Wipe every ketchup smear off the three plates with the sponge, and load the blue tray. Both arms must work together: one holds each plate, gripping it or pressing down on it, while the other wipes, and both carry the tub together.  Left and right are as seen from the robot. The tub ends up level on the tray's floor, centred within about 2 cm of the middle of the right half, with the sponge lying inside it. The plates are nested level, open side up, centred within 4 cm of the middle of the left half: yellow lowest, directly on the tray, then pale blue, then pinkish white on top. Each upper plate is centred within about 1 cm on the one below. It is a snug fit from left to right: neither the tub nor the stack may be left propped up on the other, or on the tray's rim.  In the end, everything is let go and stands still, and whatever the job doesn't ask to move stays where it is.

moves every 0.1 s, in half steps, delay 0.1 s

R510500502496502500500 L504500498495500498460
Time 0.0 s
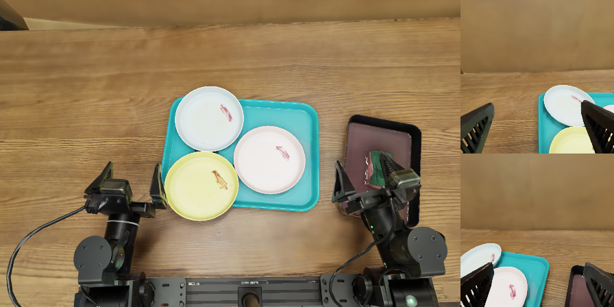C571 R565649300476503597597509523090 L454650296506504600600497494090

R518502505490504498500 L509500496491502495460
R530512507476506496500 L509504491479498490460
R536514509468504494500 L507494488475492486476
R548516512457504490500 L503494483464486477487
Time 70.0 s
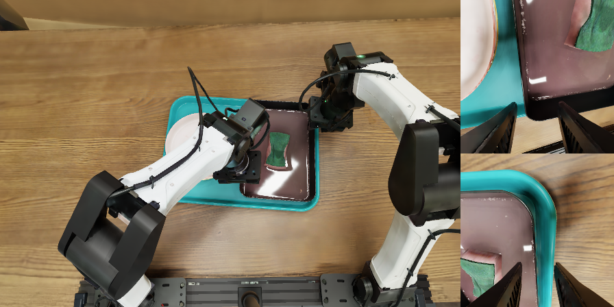C571 R556689332484599496598516489031 L510684298521597492597478494041

R527400531512496505500 L473404527518496509500
R516414523512492505500 L476426523516498510500
R505430520512490505500 L478448518514500511500
R499452512512490505500 L477468516512500512500
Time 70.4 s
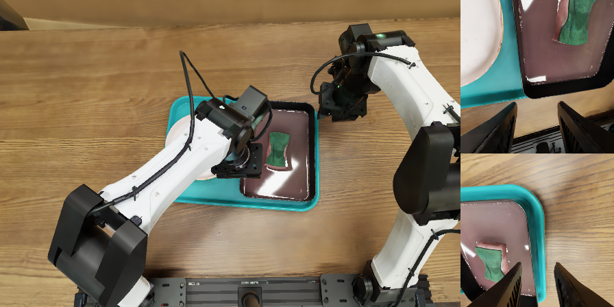C571 R560679334484599495598515487031 L510674298521597493597478494041

R499460512512490505500 L478476518514500511500
R499464512512492505500 L480478519514500511500
R499464512512492505500 L478480520514500511500
R499464512512492505500 L478480520514500511500
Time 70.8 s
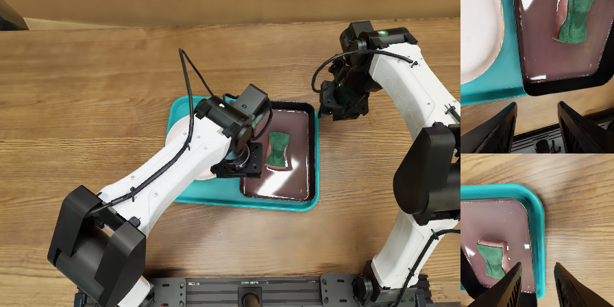C571 R560678334484599495598515488031 L510673298521598492598479494041

R499464512512492505500 L478480520514500511500
R499466512510494506500 L480482519514500511500
R502472508509496505500 L481486516513500509500
R500482504 L484492512511500508500
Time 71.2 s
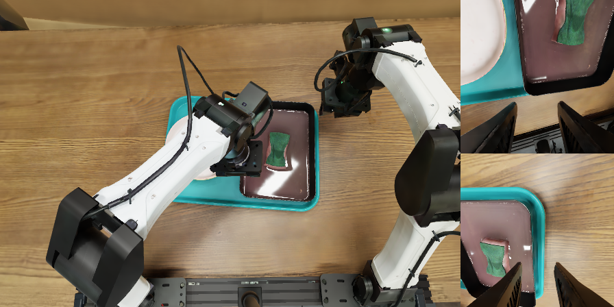C571 R560675335483599498598516491031 L509671299520598494598480493041

R498494501 L488498508505498506500
L491502504
R497504499 L496502502
hold
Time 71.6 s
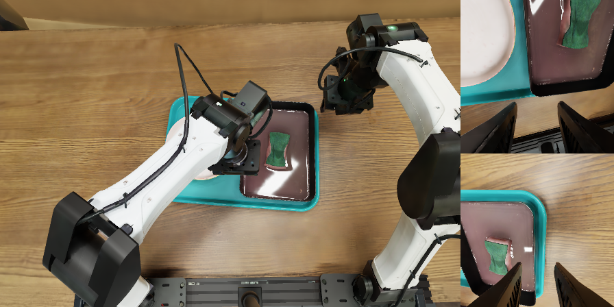C571 R560673336482598500598518493031 L508670300516599498598483492041

hold
hold
hold
hold
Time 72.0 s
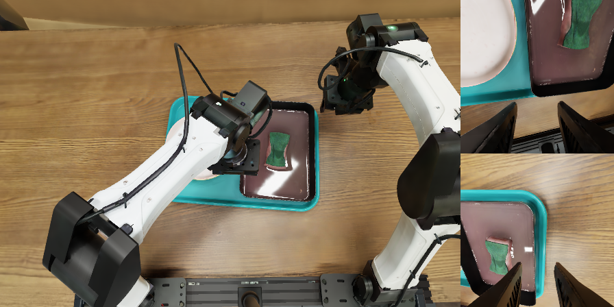C571 R560673336482598500598518493031 L507670300516599498598484493041

hold
hold
hold
hold
